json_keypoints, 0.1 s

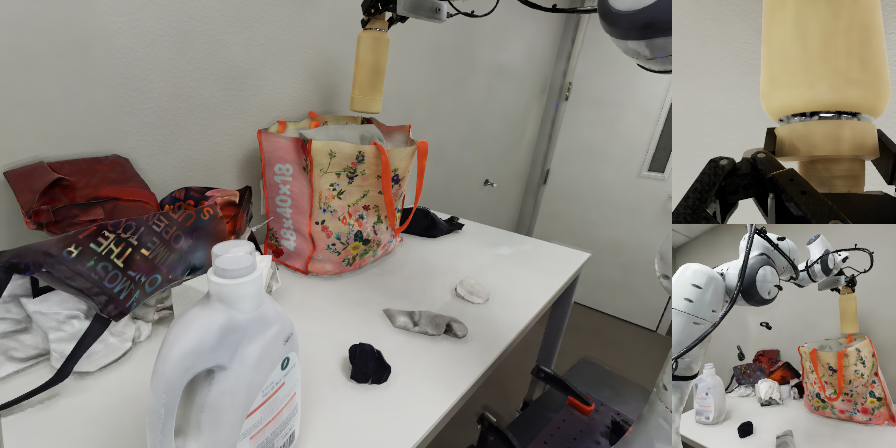R 822 -148 657, 86 -14 -50, 16 99 0, 69. Camera 31 576 450, 74 -59 -32, -61 -79 6
{"arm": {"points": [719.6, -131.9, 716.7, 815.4, -192.0, 656.9, 829.3, -104.6, 656.8]}}

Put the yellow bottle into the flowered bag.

{"arm": {"points": [722.1, -128.9, 734.0, 821.4, -171.4, 676.3, 830.0, -123.2, 676.3]}}
